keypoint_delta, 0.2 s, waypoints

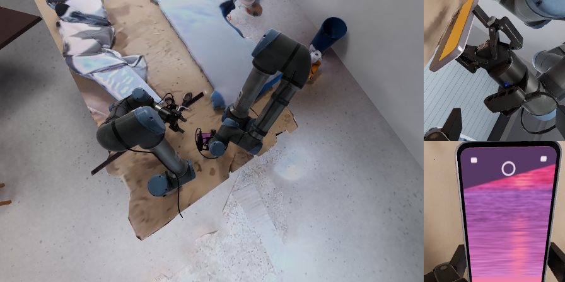R 4 1105 178, -8 95 31, 1 -31 95, 79. L -156 998 233, 84 -6 -53, 27 -81 52, 88. Camera 1163, 0 99 15, 100 0 0

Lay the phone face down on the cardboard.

R499492492481481560483497480 L500500500500500500500499499
